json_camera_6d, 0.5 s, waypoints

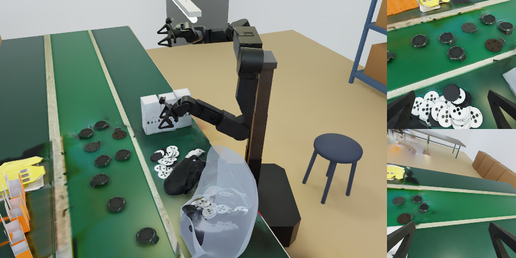R -196 -525 1962, -96 24 16, -9 -78 61, 99. L -167 -37 1757, -78 54 33, -3 -54 84, 99. Base. Camera 1205, 0 -83 -56
{"right": {"position": [-0.196, -0.525, 1.962], "rotation": [-0.274, -0.571, -0.774, -0.094, -0.785, 0.613], "gripper": 0.099}, "left": {"position": [-0.167, -0.037, 1.757], "rotation": [-0.631, -0.641, -0.437, -0.028, -0.544, 0.839], "gripper": 0.099}, "base": [0.000, 0.000, 0.000]}

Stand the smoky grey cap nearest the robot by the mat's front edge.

{"right": {"position": [-0.196, -0.525, 1.962], "rotation": [-0.274, -0.571, -0.774, -0.094, -0.785, 0.613], "gripper": 0.099}, "left": {"position": [-0.167, -0.037, 1.757], "rotation": [-0.631, -0.641, -0.437, -0.028, -0.544, 0.839], "gripper": 0.099}, "base": [0.025, -0.001, -0.039]}
